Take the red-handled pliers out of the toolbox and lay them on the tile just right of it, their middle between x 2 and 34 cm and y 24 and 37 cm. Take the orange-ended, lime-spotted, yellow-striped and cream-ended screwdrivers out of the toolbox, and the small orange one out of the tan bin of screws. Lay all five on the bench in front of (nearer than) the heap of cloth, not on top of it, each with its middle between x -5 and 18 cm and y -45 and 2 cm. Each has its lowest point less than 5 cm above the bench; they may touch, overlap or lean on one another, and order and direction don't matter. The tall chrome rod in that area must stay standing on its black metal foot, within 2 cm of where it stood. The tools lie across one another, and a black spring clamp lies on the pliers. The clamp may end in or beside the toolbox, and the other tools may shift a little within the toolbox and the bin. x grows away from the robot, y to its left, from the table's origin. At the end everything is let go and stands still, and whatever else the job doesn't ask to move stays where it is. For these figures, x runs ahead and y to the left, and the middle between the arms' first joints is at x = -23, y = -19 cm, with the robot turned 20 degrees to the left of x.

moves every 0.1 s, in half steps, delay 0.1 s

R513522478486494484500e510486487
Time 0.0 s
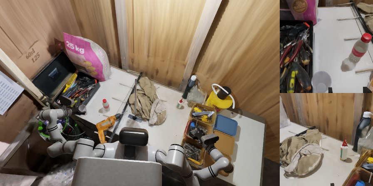C559 R602795350476557578596501528064e581773268 L395797388526584548588499452065e386764313

R544562421453480448500e533456457
R573578369429466423500e544428438
R571552379441470437500e535434449
R539516442472488471500e515468478
R510502487493498493500
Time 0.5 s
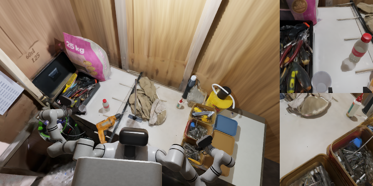C559 R614808328497589545583477551064e588764261 L395797388526584548588499452065e386764313

hold
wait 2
R507522475482488498500e522488511
R535550415440462492500e564460540
R574538363411450486500e591434562
R579498380425462486500e572438555
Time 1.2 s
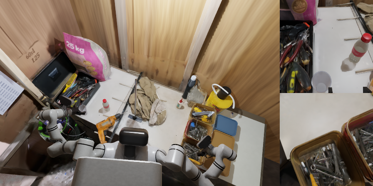C559 R620816311495600507567498574064e595759265 L395797388526584548588499452065e386764313

R543484448467486492500e532468528
R513492490494498497500
hold
hold
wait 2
R492508501497498504463
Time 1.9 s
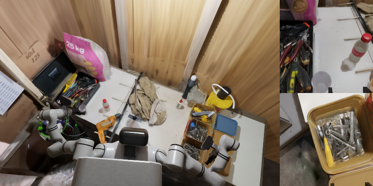C559 R626814305499600492562507578064e602753271 L395797388526584548588499452065e386764313

R484516502491494507463
R480520505491492507476
R481520507491492507494e513478508
R480522505491494509500e517472506
R486516504491494507500
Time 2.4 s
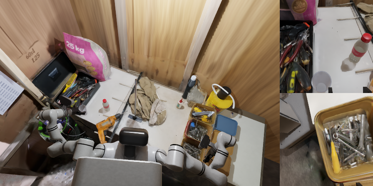C559 R621819305492598483557518580028e604751274 L395797388526584548588499452065e386764313

R485518506491494507500
R485518506493494507500
R484516504493494507500e510486515
R484516504493494505500e512482513
R491510507494496503500
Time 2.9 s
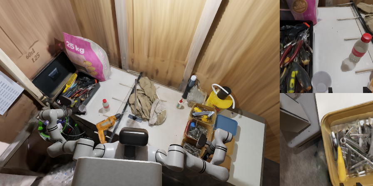C559 R617824305488596475551528581028e606750278 L395797388526584548588499452065e386764313

R493508505497498504500
R492510503497498504500
R488512502497496504500
R488510504497496504500e508488511
R490508503496498503500e508484511
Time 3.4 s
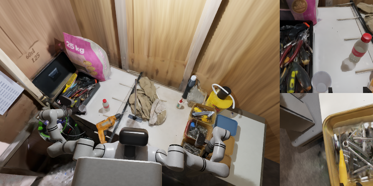C559 R614826305484594471547533582028e607749281 L395797388526584548588499452065e386764313

R497504506498498500500
R495506505496498503500
R494508503
R492508503497498504500
R492508501497496504500
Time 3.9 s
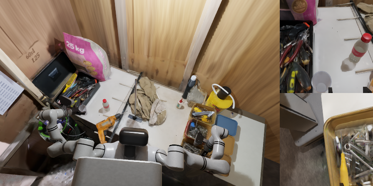C559 R613828306483593468546536581028e608748284 L395797388526584548588499452065e386764313

R492508503e503494510
R492508501496498503500e505492509
R495506505
R495506507498498502500
R492508503497498504500
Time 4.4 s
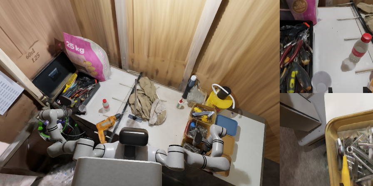C559 R611829306482592465543539581028e608748286 L395797388526584548588499452065e386764313

R494506503
hold
hold
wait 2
R500504498
R499506496
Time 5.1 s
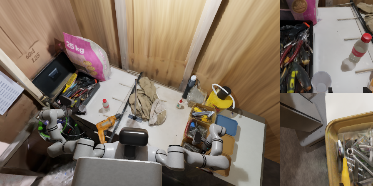C559 R611830307481591464542541581028e608749288 L395797388526584548588499452065e386764313

R499508496
R499510496
R499510496
R499510496
R499510496
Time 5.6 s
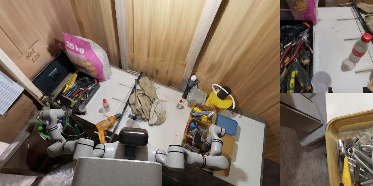C559 R611832306481591464542541581028e608750287 L395797388526584548588499452065e386764313

R499508496
R499508496
R497510496
R497510496
R498510498
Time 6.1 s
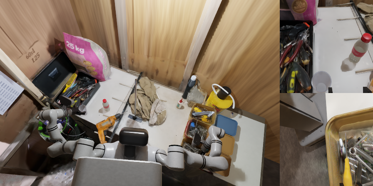C559 R610834305481591464542541581028e607751287 L395797388526584548588499452065e386764313

R498510498
R497510496
R499508496
R499508496
R499510496
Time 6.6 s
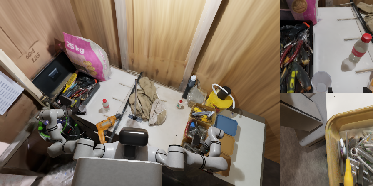C559 R610836304481591464542541581028e607751286 L395797388526584548588499452065e386764313

R497508496
R497504496
hold
hold
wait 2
R500500498500500500472
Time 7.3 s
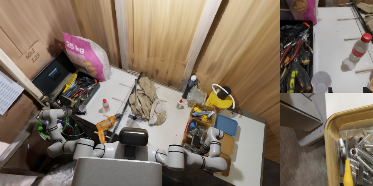C559 R610837304481591464542541581028e607752286 L395797388526584548588499452065e386764313

R500500500500500500472
R500500500500500500484
R501500504500500500484
R500500502500500500484
R503490506
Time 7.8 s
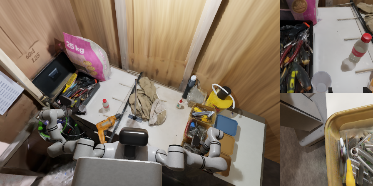C559 R610838303481591464542541581017e607752286 L395797388526584548588499452065e386764313

R505480509
R508474513
R508474513
R505484509
R503494506
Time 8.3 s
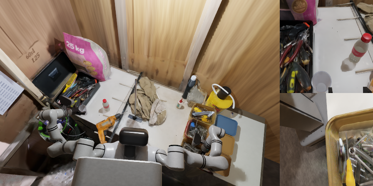C559 R610833305481591463542541581017e608749287 L395797388526584548588499452065e386764313

hold
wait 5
R499464508
R498430514
R500418518
R500420516
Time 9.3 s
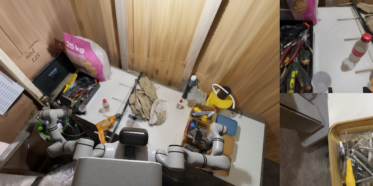C559 R610821308481591464542541581017e609745288 L395797388526584548588499452065e386764313

R501454510e513460504
R503486504e506476499
hold
hold
hold
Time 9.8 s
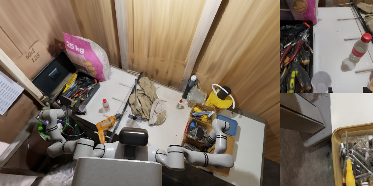C559 R610815309481591464542541581017e611742292 L395797388526584548588499452065e386764313

R485508512502496500490e499510508
R448522547502484500490e493532535
R401534586504468501490e482558573
R366532611512456500490e465570600
R353522609518452500490e454566605
R369510588518458500490e450550594
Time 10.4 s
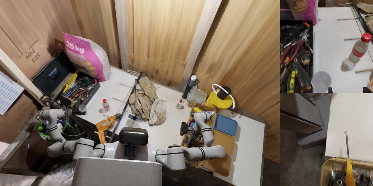C559 R585821330493594467520534592017e606751305 L395797388526584548588499452065e386764313

R413502556512472500490e462530564
R462500521506486501490e482512529
R490502503
hold
hold
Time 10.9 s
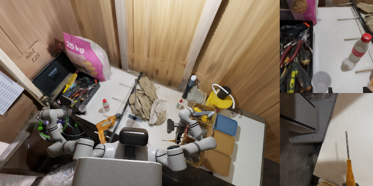C559 R574822337496596472508528596017e600757314 L395797388526584548588499452065e386764313

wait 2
R495524509502514498490e493512495
R486572530511544492490e483538480
R478604543519564491490e473556463
R482586533515550494490e475546467
R491540511506520499490e486522486
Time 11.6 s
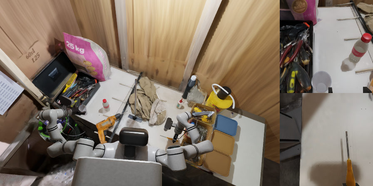C559 R572838344494598483543517589017e597763311 L395797388526584548588499452065e386764313

R496510503
hold
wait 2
R498504502
R500508500
R500510500
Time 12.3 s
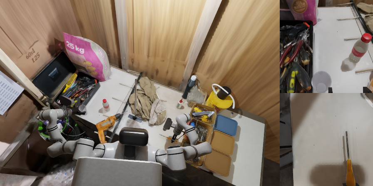C559 R571840344493599484544517588017e596766309 L395797388526584548588499452065e386764313

R500510498
R500506498
R500506498
R500510500
R500510498
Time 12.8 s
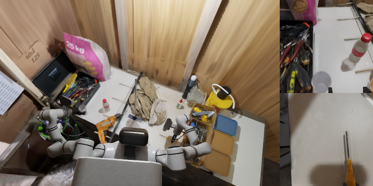C559 R571842344493599484544517588017e595766309 L395797388526584548588499452065e386764313

R500510498
R500508498
R498506498
R500506498
R500508498
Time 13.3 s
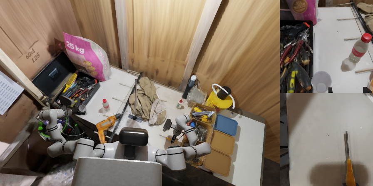C559 R571844344493599484544517588017e595767308 L395797388526584548588499452065e386764313

R500508498
R498508500
R500508500
R500508498
R500500500
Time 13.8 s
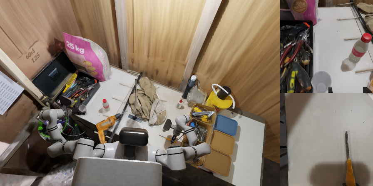C559 R571845344493599484544517588017e595767308 L395797388526584548588499452065e386764313

hold
R500498500
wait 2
R500496500500500500514
R500494500500500500511
R502478502500500500508
R503466506
R503444506
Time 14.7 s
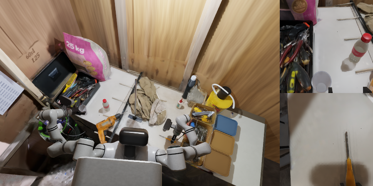C559 R571841344493598484544517588027e596765309 L395797388526584548588499452065e386764313

R502424502
R510418499
R514420496
R519422493e540432509
R521422491e545420504
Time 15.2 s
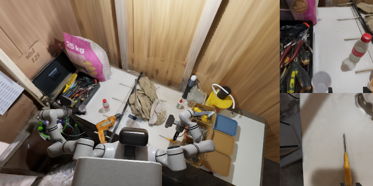C559 R572821343492598484544518588027e600758313 L395797388526584548588499452065e386764313

R520452495
R510484501
hold
hold
hold
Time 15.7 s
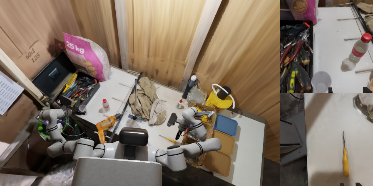C559 R575815343493598484544517588027e605750313 L395797388526584548588499452065e387764315

L498504512500496498500e503502506
L488514548501484496500e509506519
L480530588503472496500e519510538
L473546613504466497500e527512551
L470560619502466502500e534512558
L471562613503468508500e538510559
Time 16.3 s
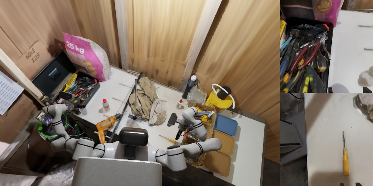C559 R575815343493598484544517588027e605750313 L388807409515583554597498476065e391766322

L479556598502476512500e537506553
L486544577502484514500e530502544
L494524547503492510500e520502526
L501510520e510502511
L501504504
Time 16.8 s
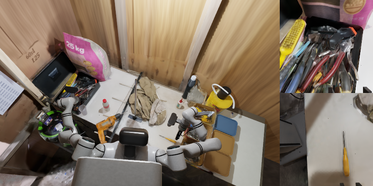C559 R575815343493598484544517588027e605750313 L384816425500583556599507490065e397767331

hold
hold
hold
L502502502500500500472
L503504504500500500472
L503506506500502500482
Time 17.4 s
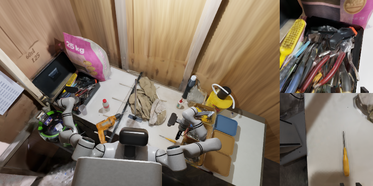C559 R575815343493598484544517588027e605750313 L384816426500583556599507490040e397767332

L503508504
L503506504
L503504504
L503504504
L501506504
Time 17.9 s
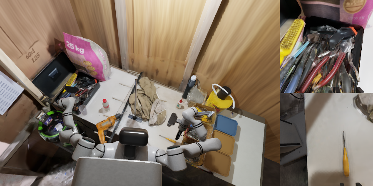C559 R575815343493598484544517588027e605750313 L384818427500583556599507489037e398767332

L501508504
L503508504
L503508504
L503506504
L501504504
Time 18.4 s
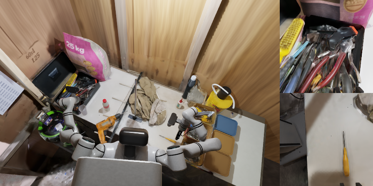C559 R575815343493598484544517588027e605750313 L384819427500583556599507489037e398767333

L501506504
L501506504
L503506504
L503506504
L500506502
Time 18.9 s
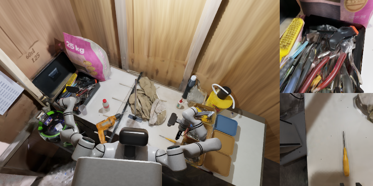C559 R575815343493598484544517588027e605750313 L385821428501583556599507489037e399767333

L501506504
L503506504
L503506504
L501508504
L501508506
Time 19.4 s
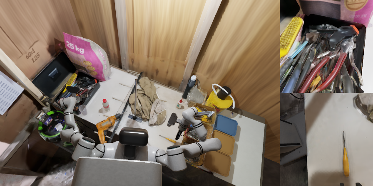C559 R575815343493598484544517588027e605750313 L384822429501583556599507489037e399767334

L503504504
L503504504
L501506504
L501508504
L501506504
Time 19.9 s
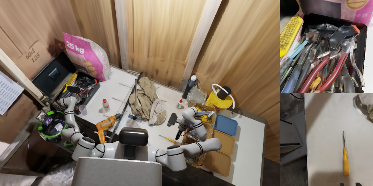C559 R575815343493598484544517588027e605750313 L384823430501583556599507489037e399767335

L503506504
L503506504
L503508504
L501506504
hold
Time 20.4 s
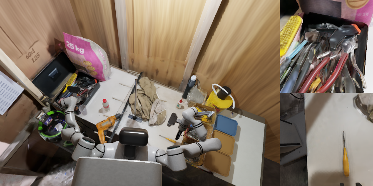C559 R575815343493598484544517588027e605750313 L384825431500583556599507489037e400767335

hold
hold
hold
L502498502500502500484
L502498500500502500484
L502498502500500500490
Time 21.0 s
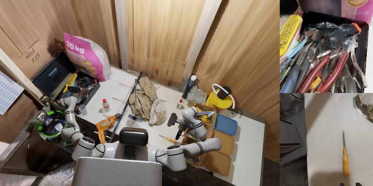C559 R575815343493598484544517588027e605750313 L385825431501583556599507488028e400766336

L501496504502500500493
L501496504502500500493
L501496504502500500493
L501496504
L501496504
L500496502
L500496502
hold
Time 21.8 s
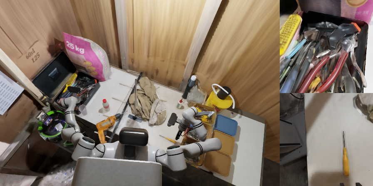C559 R575815343493598484544517588027e605750313 L385825431501583556599507488028e400767335

hold
hold
hold
L500498502
L498498502
L498498502500500500473
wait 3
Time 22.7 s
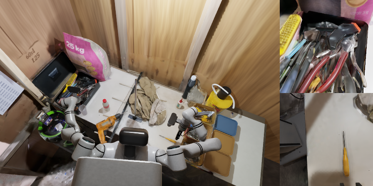C559 R575815343493598484544517588027e605750313 L385825431501583556599507488028e400767335

hold
L498492502502500500490
L498488502506500499490
L498482502508500499490
L496486503508500501477
L498496498503496492477
L500500500500500500477
L500500500500500500490
